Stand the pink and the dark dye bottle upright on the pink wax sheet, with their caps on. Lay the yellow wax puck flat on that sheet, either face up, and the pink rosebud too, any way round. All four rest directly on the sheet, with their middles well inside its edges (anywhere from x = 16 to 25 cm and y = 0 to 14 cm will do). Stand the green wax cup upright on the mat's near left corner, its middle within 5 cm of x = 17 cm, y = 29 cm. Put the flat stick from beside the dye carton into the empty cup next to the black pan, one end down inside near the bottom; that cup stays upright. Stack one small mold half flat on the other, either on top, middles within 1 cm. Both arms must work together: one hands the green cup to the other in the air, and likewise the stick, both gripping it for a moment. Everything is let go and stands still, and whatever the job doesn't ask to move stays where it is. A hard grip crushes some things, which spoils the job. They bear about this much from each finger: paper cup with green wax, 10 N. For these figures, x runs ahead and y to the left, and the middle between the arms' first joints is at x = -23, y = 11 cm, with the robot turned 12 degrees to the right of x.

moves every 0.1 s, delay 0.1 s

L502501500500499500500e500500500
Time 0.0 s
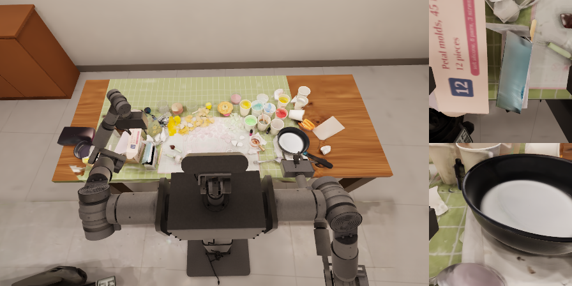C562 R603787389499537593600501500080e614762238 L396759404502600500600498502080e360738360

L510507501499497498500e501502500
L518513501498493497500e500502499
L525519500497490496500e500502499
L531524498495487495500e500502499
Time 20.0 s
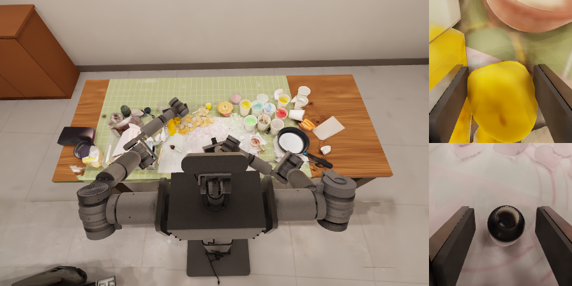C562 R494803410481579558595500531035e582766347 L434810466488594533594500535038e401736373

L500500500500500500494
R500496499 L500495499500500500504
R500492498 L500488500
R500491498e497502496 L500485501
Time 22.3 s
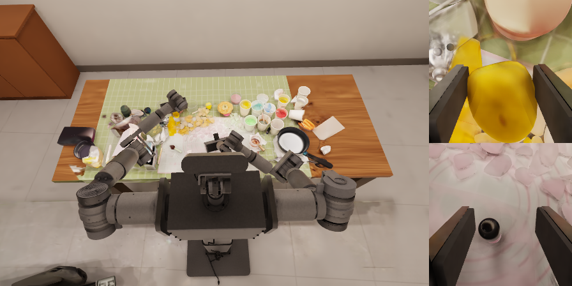C562 R503791414486580558597500523035e582765348 L434795465488594532594500535038e398732375

R585492540493524500500e515501501
R597493535492526501500e517500501
R603495527491527502500e520500501
R603498517490526502500e520500501
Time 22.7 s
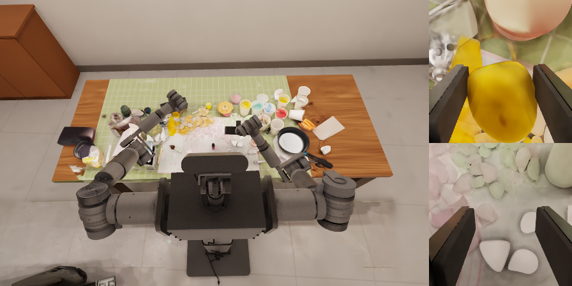C562 R541788429506586550599501486035e587765349 L434795465488594532594500535038e398732375

R595499508490524502500e519499501
R580501500492521503500e517499501
R561501497494515503500e514500500
R537501496496509502500e509500500
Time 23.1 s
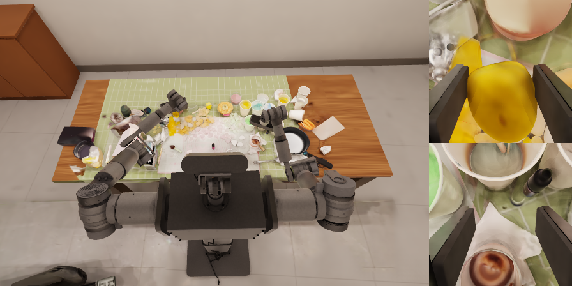C562 R574788431515592536591501459035e594765349 L434795465488594532594500535038e398732375

R515500499498504501500e503499501
R503500500
hold
hold
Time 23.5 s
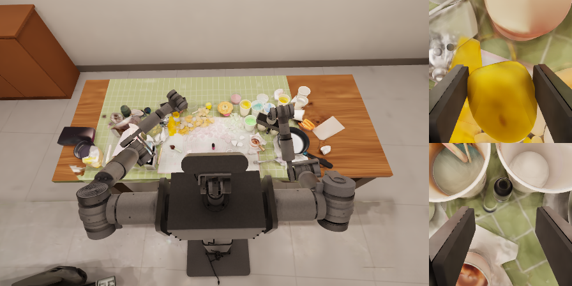C562 R578788430517593534589500455035e595765349 L434795465488594532594500535037e399734374

hold
L507505492499500501500e504505497
L523517471498502503500e512522488
L544527444498504504500e522542474
L560533418499504503500e529557460
L565526405e534560448
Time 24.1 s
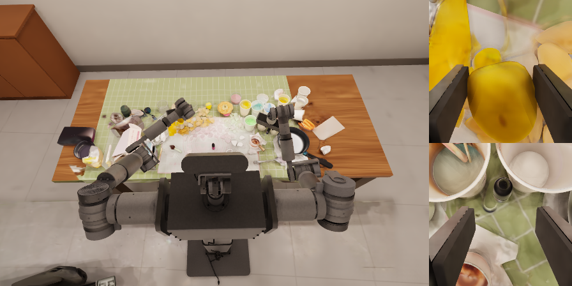C562 R578788430517593534589500455035e595765349 L448801446483593533594506533037e406745365

L559516401500499497500e536556442
L548504408500495494500e534546442
L533499425499494494500e528534450
L519498453499496495500e517519467
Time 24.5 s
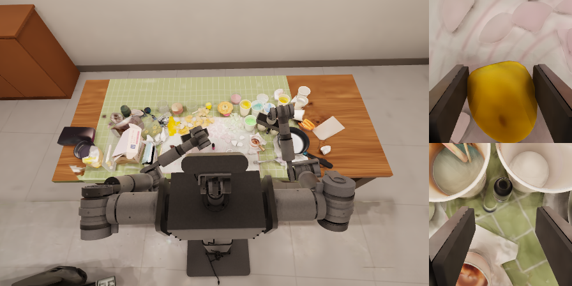C562 R578788430517593534589500455035e595765349 L467803411485593533592502538037e417763347

L509500479499499497500e507508486
L503501494
hold
hold
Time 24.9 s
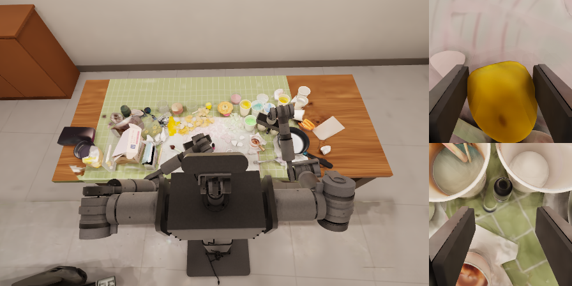C562 R578788430517593534589500455035e595765349 L469803406487594532592499539037e421767341

hold
R499505501501504499492
R499509501501507499492
R497510500500507499500
R497509500500506499500
R496508501501505500500
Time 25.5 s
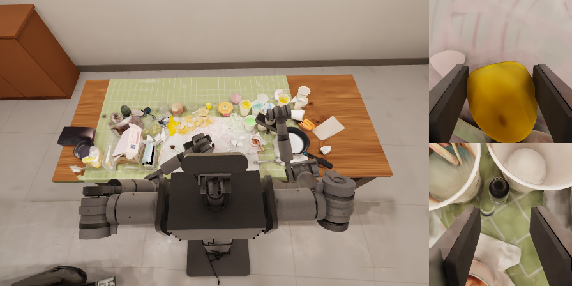C562 R578791431521592532584500446028e593765348 L469803406487594532592499539037e421767341

R498506501501504500500
R499506501
R500506501
R501506501
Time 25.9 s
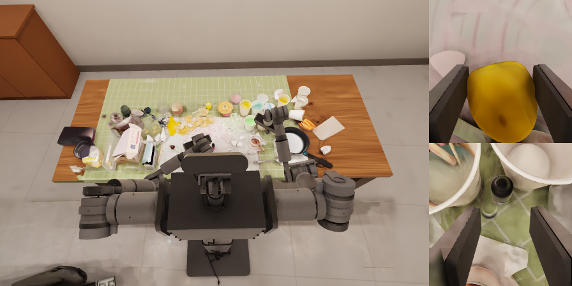C562 R578794431522592532582500443028e592766347 L469803406487594532592499539037e421767341

R501505501
R501504501
R501504501
R501503501
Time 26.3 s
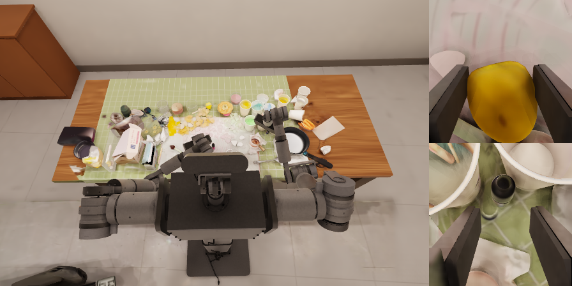C562 R578795432522592532582500443028e592766347 L469803406487594532592499539037e421767341

R501503501
R500503501
R500503501
R501503501
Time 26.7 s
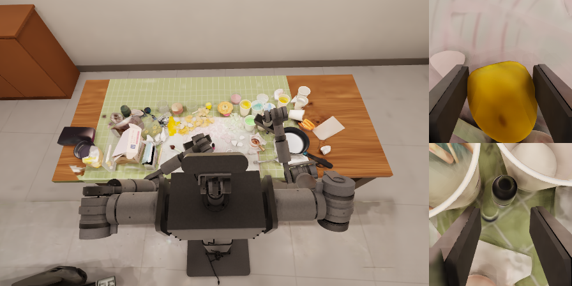C562 R578797433522592532582500443028e592766347 L469803406487594532592499539037e421767341

R501503501
R501503500
R501503500
R501503501
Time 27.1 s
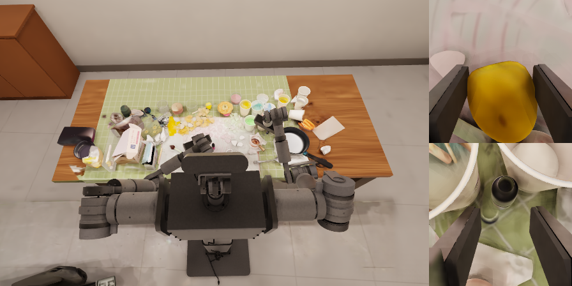C562 R578798433522592533582500443028e592767346 L469803406487594532592499539037e421767341

R500503501
R501503501
R501502500
hold
